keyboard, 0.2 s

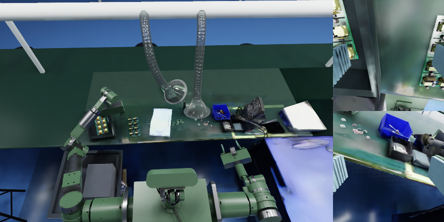R 410 1165 548, -4 38 92, 93 -31 17, 86. L -333 1167 738, 1 100 0, 97 -1 26, 86. Camera 1258, 1 82 57, 100 -1 0

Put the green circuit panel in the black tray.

L> d49 f4 s4 e1
